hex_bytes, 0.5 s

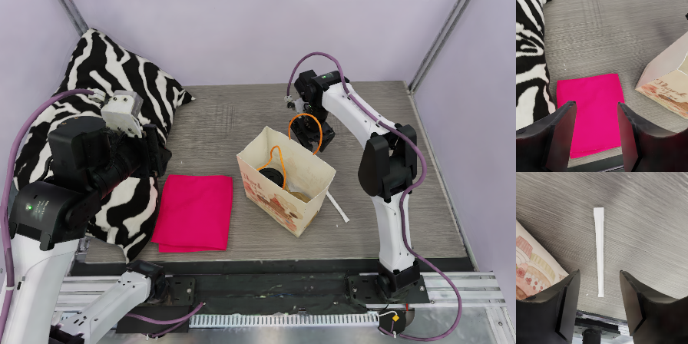R 153 750 505, -5 100 7, 88 2 47, 44. L -225 500 340, 21 47 85, 98 -8 -20, 44. Camera 856, -2 87 50, 100 3 0

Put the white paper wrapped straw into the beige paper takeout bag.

82B7E088D80A7BD7E37F58766ED8128D07368007E2
